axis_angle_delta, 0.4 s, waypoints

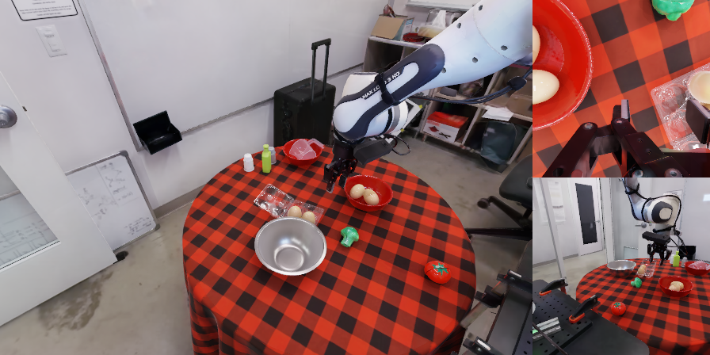R 653 -109 120, -1 16 -99, 11 98 16, 56. Camera 305 489 699, 58 -52 -63, -68 -73 -4

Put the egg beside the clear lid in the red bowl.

position: 6.7 10.0 -2.4; rotation: 0.35 -0.01 0.94 25.2; gripper: 6.1
